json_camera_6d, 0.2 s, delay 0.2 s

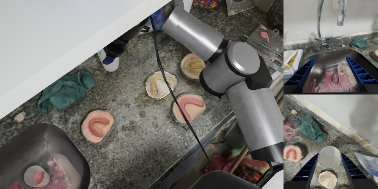R -103 -133 903, -38 29 88, 23 -89 39, 69. L -401 283 727, -44 -69 57, 89 -43 17, 102. Camera 1093, 0 -40 -92
{"right": {"position": [-0.103, -0.133, 0.903], "rotation": [-0.897, -0.348, -0.271, 0.228, -0.892, 0.391], "gripper": 0.069}, "left": {"position": [-0.401, 0.283, 0.727], "rotation": [-0.126, -0.581, -0.804, 0.888, -0.427, 0.170], "gripper": 0.102}}

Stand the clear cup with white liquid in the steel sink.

{"right": {"position": [-0.161, -0.055, 0.841], "rotation": [-0.919, -0.209, -0.334, 0.064, -0.915, 0.397], "gripper": 0.052}, "left": {"position": [-0.401, 0.283, 0.727], "rotation": [-0.126, -0.581, -0.804, 0.888, -0.427, 0.170], "gripper": 0.102}}
